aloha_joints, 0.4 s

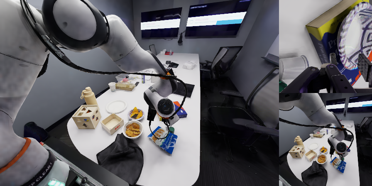R joints -24 42 -10 -109 105 147 -45, 593 -333 127, 68 11 -72, 72 10 69, 36. Camera 32 -413 641, 76 38 -52, 42 -91 -5
[-0.421, 0.735, -0.179, -1.899, 1.829, 2.565, -0.783, 0.41]

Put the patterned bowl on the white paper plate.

[-0.436, 0.739, -0.166, -1.887, 1.850, 2.562, -0.812, 0.41]
